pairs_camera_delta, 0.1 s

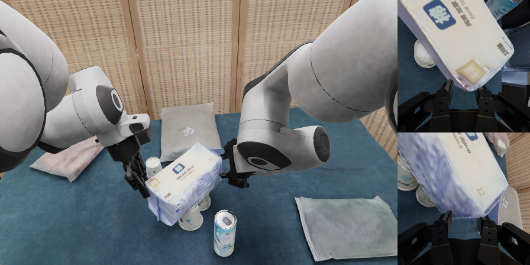R 71 97 825, -51 23 83, -12 -97 19, 38. L -142 146 766, 36 86 37, 11 35 -93, 32. Camera 771, -3 -75 -66

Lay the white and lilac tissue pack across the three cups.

R: position x=-13 y=-9 z=+7 rotation rx=+0.7 ry=-1.7 rz=+0.6 grip=-1 | L: position x=+9 y=-5 z=+3 rotation rx=+0.7 ry=+0.6 rz=-0.4 grip=+1
